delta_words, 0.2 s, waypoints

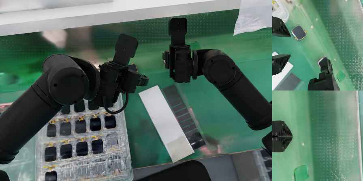R 127 720 431, -4 81 59, 100 0 6, 0. L -2 656 311, 21 86 46, 91 -1 -41, 42. Camera 753, 0 93 37, 100 0 0

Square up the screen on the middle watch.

R right 1 down 6 near 3 tipnear 1 tipright 1 L right 11 down 12 near 13 cw 2 tipleft 1 open 3
